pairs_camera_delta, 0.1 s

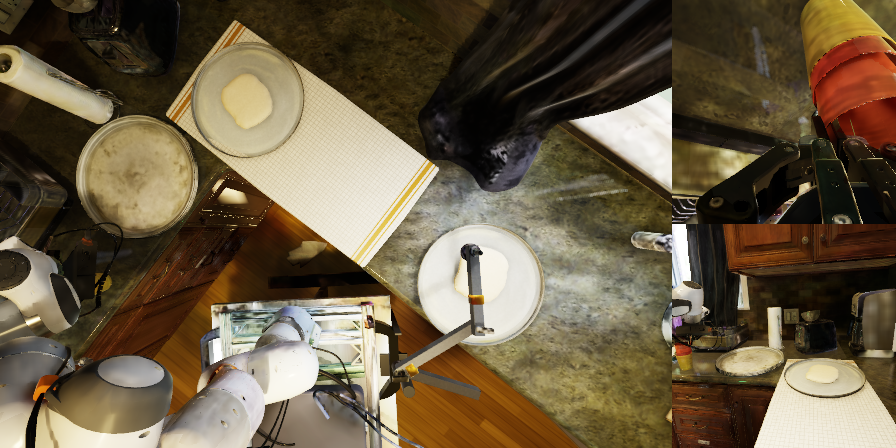R -732 138 815, -49 18 85, 6 98 -17, 4. Camera 900, -7 -1 -100

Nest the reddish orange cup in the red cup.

position x=+5 y=+2 z=+12 rotation rx=+0.9 ry=+0.0 rz=-1.1 grip=-4
